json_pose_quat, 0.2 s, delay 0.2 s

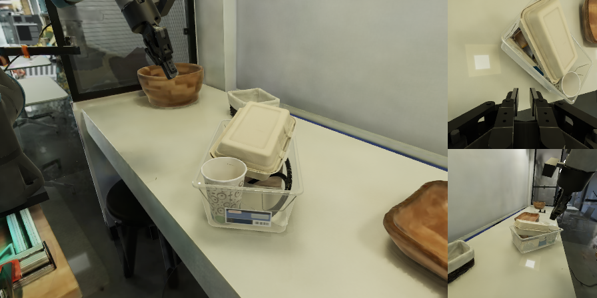R 384 -88 267, 15 -45 -88, -20 -88 42, 17. Camera 28 -678 402, 59 67 -46, 74 -67 -3
{"arm": {"position": [0.384, -0.088, 0.267], "rotation": [0.226, 0.966, -0.082, 0.099], "gripper": 0.017}}

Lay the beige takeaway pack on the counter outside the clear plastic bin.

{"arm": {"position": [0.388, -0.093, 0.261], "rotation": [0.238, 0.963, -0.065, 0.105]}}
